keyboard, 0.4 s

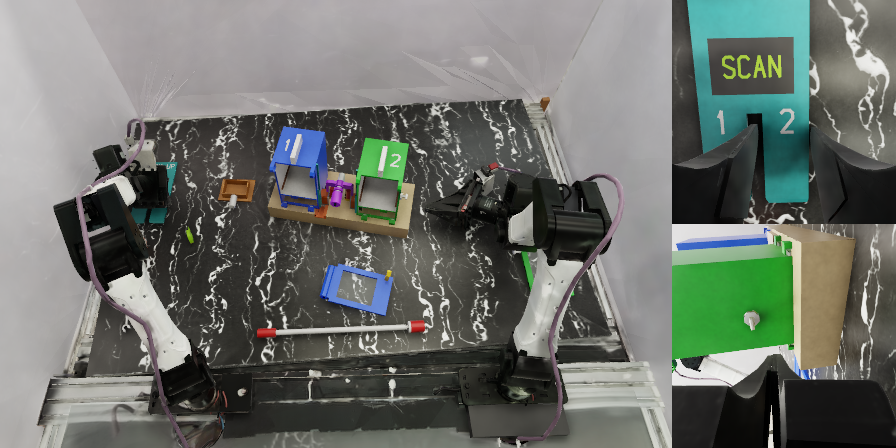R 198 893 577, -86 17 47, 15 99 -8, 0. L -470 949 649, 1 76 65, 100 0 -1, 41. Camera 967, -2 86 51, 100 3 0

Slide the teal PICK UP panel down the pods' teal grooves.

L> s1 x1
